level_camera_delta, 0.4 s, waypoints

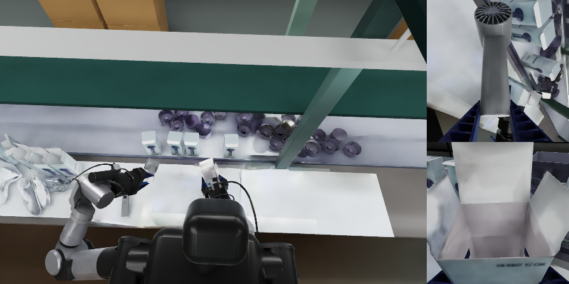R -7 1178 426, -38 25 89, 92 0 39, 68. L -263 1019 355, 40 80 45, 48 -60 64, 36. Camera 1304, 1 89 47, 100 -1 0

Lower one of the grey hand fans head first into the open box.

R500500500500500500496 L546458513481479482464
